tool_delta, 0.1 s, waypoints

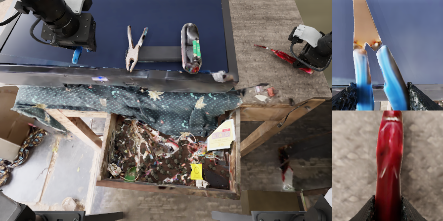R 438 525 432, -19 96 20, 59 -5 81, 23. L -212 386 373, 2 96 28, 100 0 -8, 49. Camera 557, 0 90 44, 100 0 0

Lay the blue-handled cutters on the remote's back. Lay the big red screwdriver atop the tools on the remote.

R506481499518506453477 L505581470502501499456
